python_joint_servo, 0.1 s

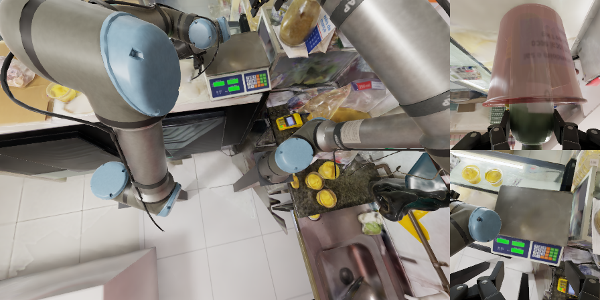R joints -60 -67 -103 -81 86 -347, 424 -232 404, 33 10 -94, 29 -96 0, 81. L joints -117 -114 -96 266 146 -310, 496 154 176, 8 87 -48, -100 9 0, 56. Camera -116 4 751, 29 -12 -95, -15 -99 8
right.servo_j([-1.040, -1.174, -1.796, -1.421, 1.507, -6.060])
right.gripper.move(0.081)
left.servo_j([-2.037, -1.987, -1.683, 4.649, 2.555, -5.404])
left.gripper.move(0.056)

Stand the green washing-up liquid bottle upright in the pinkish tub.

left.servo_j([-2.037, -1.991, -1.686, 4.653, 2.556, -5.403])
left.gripper.move(0.016)
